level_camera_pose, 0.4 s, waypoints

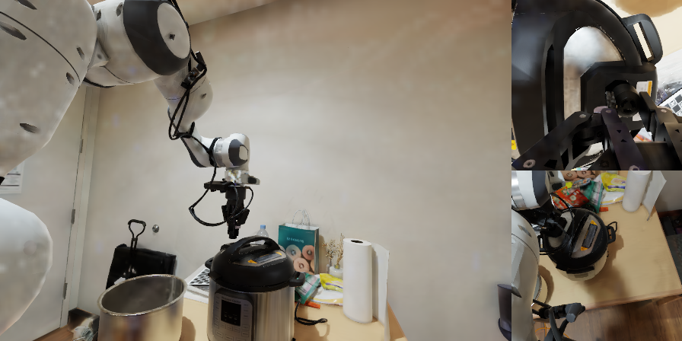R -74 165 751, -2 100 0, -68 -1 74, 27. Camera 487, 0 -8 100, 100 -4 0
R482541438498600500432499574027

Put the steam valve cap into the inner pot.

R480533437499600501434499575000
